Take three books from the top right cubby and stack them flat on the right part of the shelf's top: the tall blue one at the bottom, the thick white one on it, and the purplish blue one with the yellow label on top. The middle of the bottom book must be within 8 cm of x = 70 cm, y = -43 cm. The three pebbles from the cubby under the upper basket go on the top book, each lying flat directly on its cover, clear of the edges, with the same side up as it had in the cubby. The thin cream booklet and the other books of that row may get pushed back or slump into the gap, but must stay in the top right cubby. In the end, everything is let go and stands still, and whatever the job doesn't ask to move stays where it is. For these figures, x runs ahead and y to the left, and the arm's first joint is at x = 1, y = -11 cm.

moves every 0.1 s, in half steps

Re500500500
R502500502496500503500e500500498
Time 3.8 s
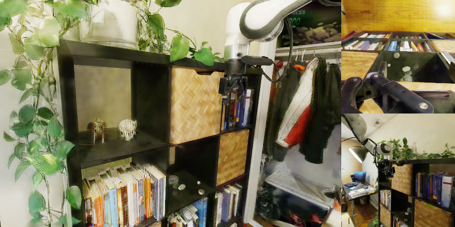C511 R562524416506600505419507442088e647429337

R504500501495498505500e497500494
R509500503489498508500e497500490
R511498506486498512500e494500487
R513496508484496516500e491502483
R516494510483496521500e491502477
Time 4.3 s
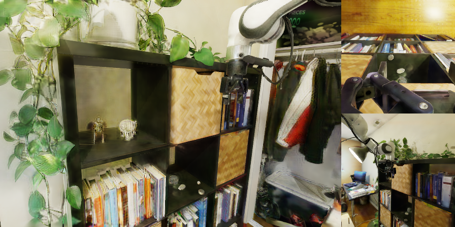C511 R563525417499600497419498441088e646429336

R516490512483494525500e488502473
R516486516484494531500e485504468
R517484520487494534500e481504464
R516482526489494538500e476506463
R517478534494494541500e470506462
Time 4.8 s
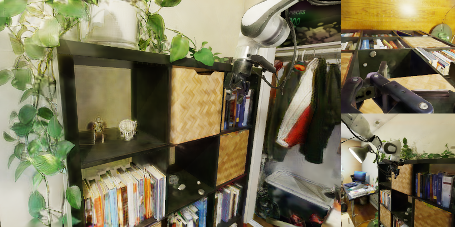C511 R565523422479597487424475440088e643429334

R517476544501496544500e464508465
R520472554505496546500e458508466
R522470565513498547500e451510469
R528468577519500548500e446512474
R533466586525502547500e440514481
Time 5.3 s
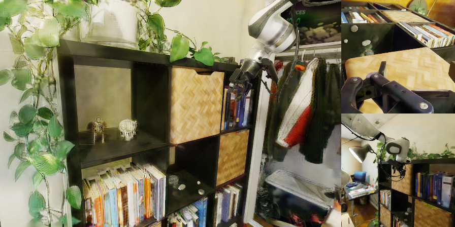C511 R567519436449586491435455438088e635430332

R543464597533506546500e437514485
R554464605539508543500e434516492
R565464612546512538500e431518500
R578466616551514533500e430520506
R588466616554516526500e431520512
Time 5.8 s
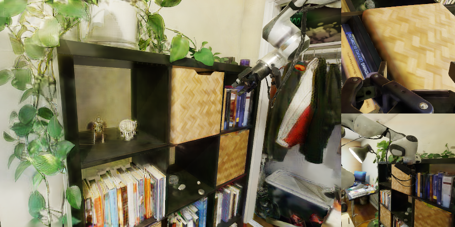C511 R578512458428567515443455431088e626432334

R600468616556520522500e430522521
R612470613557522516500e433522526
R621472607556524510500e436522532
R626474599555526504500e441524535
R627476590552526498500e445524537
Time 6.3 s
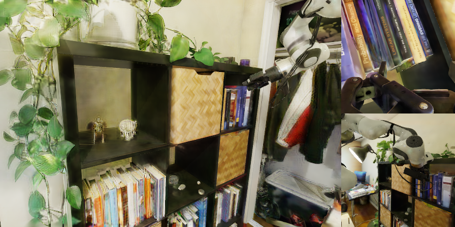C511 R600507481426548548436473428088e618434341

R625480578548526495500e449524538
R621482567544526494500e453522537
R613484556539524492500e459522534
R602488544535522491500e462520532
R584490534529518490500e466520527
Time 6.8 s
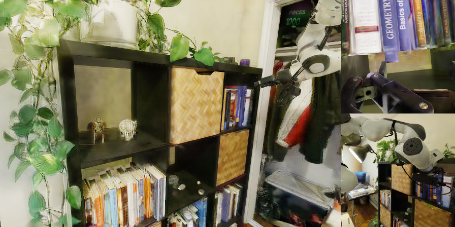C511 R622504493437535570424491436088e614436348

R564492523523514491500e469518521
R541494514515508492500e472516514
R521496507509504495500e475514508
R509496503507502495500
R502496500506500497500
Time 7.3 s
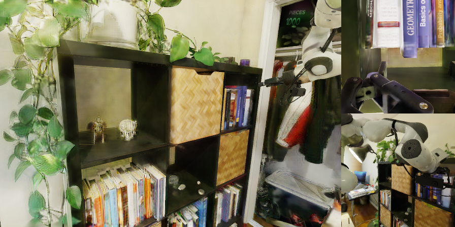C511 R629504496442532575420498440088e612437351

R500496500
hold
hold
hold
hold
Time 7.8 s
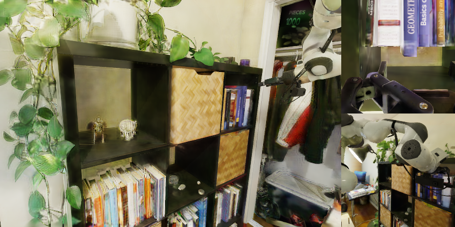C511 R629503496442531576420499439088e611438351

hold
hold
hold
hold
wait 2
R487500518502500502494
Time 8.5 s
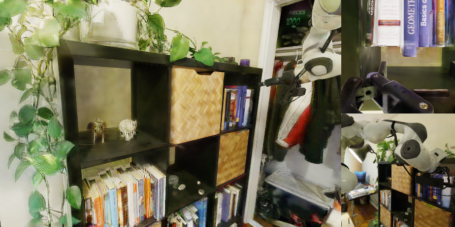C511 R629503496442531576420500440088e610439351

R473498538505500503494
R457498561507500507489
R449494580509500507493
R466492568507502507495
R466486572509502507490
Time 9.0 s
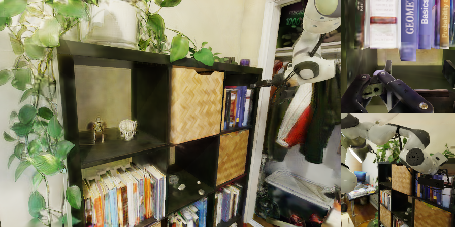C511 R621505504441526576421500439074e611439357

R470482571509502507490
R475484562509502507493
R474484558507502505500
R477482552505502503500
R482482543
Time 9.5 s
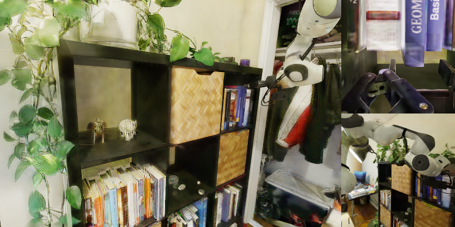C511 R616506512440522577421499438065e615439363

R484482539
R485484535
R487486532
R488486530
R492490526502504500485
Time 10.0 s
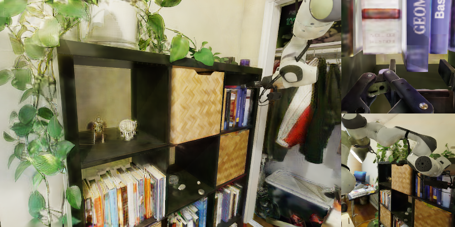C511 R613506516439521577422499438063e616440366

R493494521502504498485
R493498519502504498488
R492498517
R494494517
R496490517
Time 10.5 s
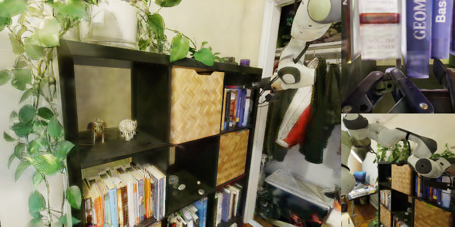C511 R612508517439520577421498438050e615440368

R498490514
R498490512
R498490512
R498490512
R498490510
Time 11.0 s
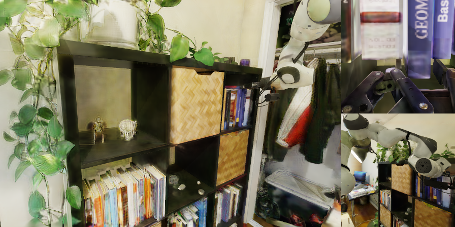C511 R612507518440521577421499439050e615440368

R499492508
R501494504
hold
hold
hold
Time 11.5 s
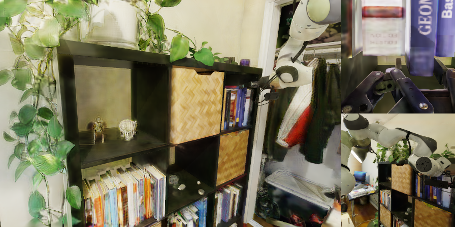C511 R612507519441521578420500440050e615441368

hold
R500500498500500500460
R500500498500500500460
R500500498500500500460
R500500498500500500464
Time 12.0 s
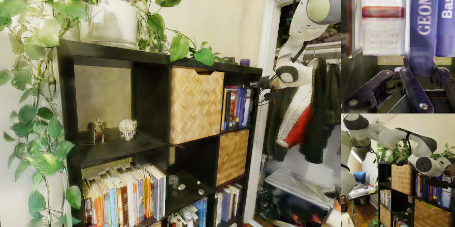C511 R612507519441521578420500440030e615441368

R500500498500500500470
R500500498500500500470
R505486491500500500470
R510474486
R522474470
R534472458
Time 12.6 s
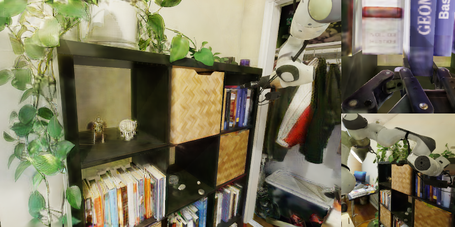C511 R613507517442523578420502440030e615440366

R542474453
R544476453501498508490
R533490465503498508490
R519502477505496507490
R508500487505494507490
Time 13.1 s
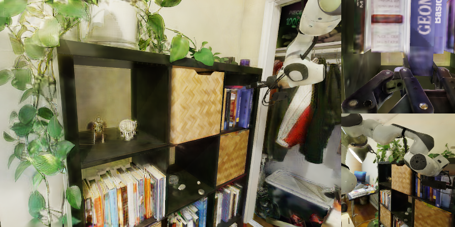C511 R618507511443524579419501441030e617437361

R506500489505494505490
R504500489503496506520
R504500489503496504520
R504500489503496504520
R502500490503496504512
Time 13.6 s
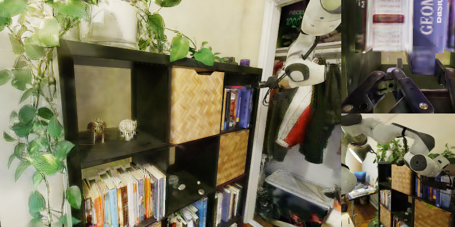C511 R619507511443522579419500441048e619437362

R499502492503496504500
R497502494
R496524499
R496544501
R496542503
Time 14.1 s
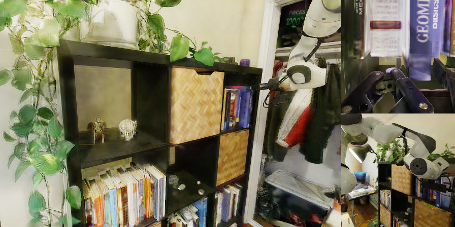C511 R619510509441521578421500439050e621436363

R497546507
R497542509
R495542509
R497540509
R499536508
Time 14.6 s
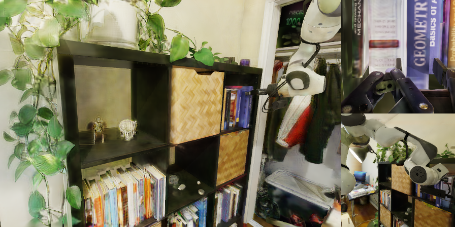C511 R618517509440520577421499439050e621438367

R499532510
R498530512
R496530515
R494530515
R494530517
